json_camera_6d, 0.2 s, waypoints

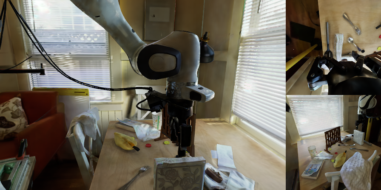R 109 169 533, -1 97 22, -8 -22 97, 88. Camera 494, 1 -97 -23
{"arm": {"position": [0.109, 0.169, 0.533], "rotation": [-0.997, 0.005, -0.078, -0.077, -0.224, 0.971], "gripper": 0.088}}

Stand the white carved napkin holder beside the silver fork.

{"arm": {"position": [0.122, 0.173, 0.529], "rotation": [-0.999, -0.001, -0.053, -0.051, -0.225, 0.973], "gripper": 0.088}}
